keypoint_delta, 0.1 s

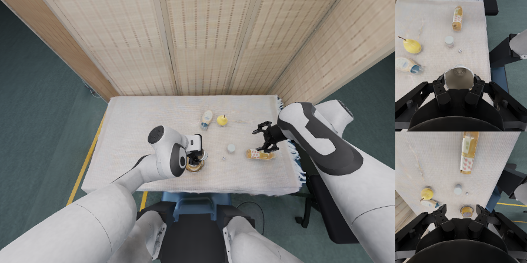R 294 626 208, -44 90 -1, 4 1 -100, 78. L 3 688 158, 44 90 1, 3 0 -100, 69. Camera 875, -1 92 38, 100 1 0

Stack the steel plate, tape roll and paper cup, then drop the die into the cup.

R497492492538515504537513495 L503501492460514540463513460
